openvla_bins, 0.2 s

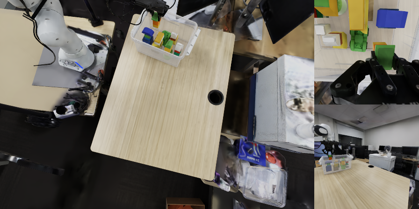R -5 -477 845, 2 24 97, -92 -37 11, 32. Camera 876, 0 -22 -98

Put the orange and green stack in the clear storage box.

128 132 144 128 128 128 0
